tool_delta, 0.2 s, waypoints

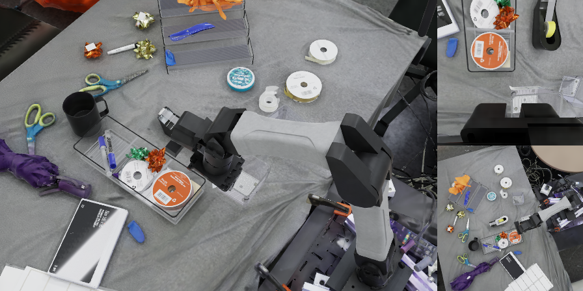R 24 1010 528, -8 98 20, 58 -11 81, 1. Camera 1151, 0 85 53, 100 0 0

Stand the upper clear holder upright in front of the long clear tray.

R504463510498506505499
